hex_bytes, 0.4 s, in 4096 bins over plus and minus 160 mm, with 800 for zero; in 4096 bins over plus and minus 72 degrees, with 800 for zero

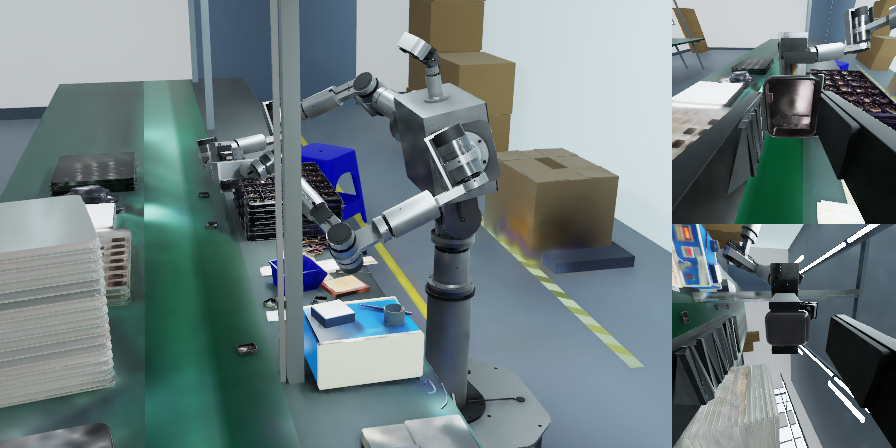R -287 630 2208, 33 -23 -91, -8 -97 22, 64. L -277 615 2152, -33 25 91, 94 0 34, 36. Base. Head 0 55. Camera 931, 0 34 94, 100 0 0

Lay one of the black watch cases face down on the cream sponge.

8008008008008008001F1800800800800800800A7373781C800800800
